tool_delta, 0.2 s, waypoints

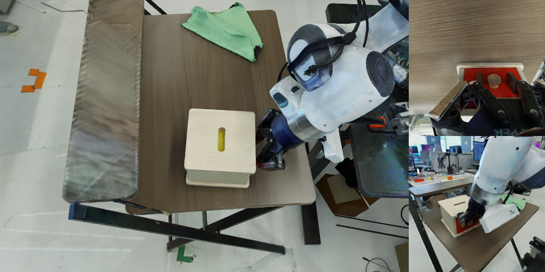R 118 702 313, -43 90 2, -4 0 -100, 50. Camera 755, 0 89 45, 100 0 0

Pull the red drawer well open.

R500500500500500500501
